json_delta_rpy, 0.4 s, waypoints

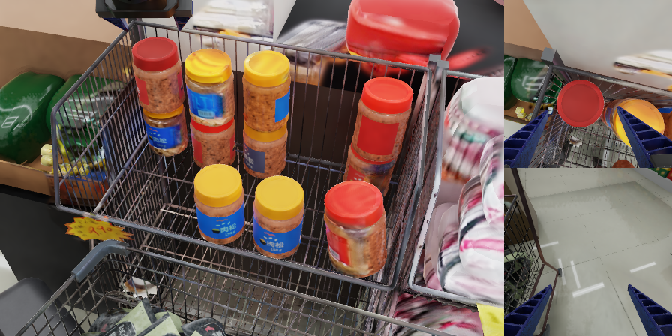R 441 -212 225, 81 14 -56, 17 -98 2, 103. L -149 547 301, -42 41 -81, 69 72 1, 95. Camera 593 70 792, -50 50 -71, 70 71 0

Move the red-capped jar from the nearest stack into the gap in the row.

{"left": {"position": {"x": -9.9, "y": 1.3, "z": -4.0}, "rotation": {"roll": 0.8, "pitch": 1.7, "yaw": 1.0}, "grip": 0.93}}
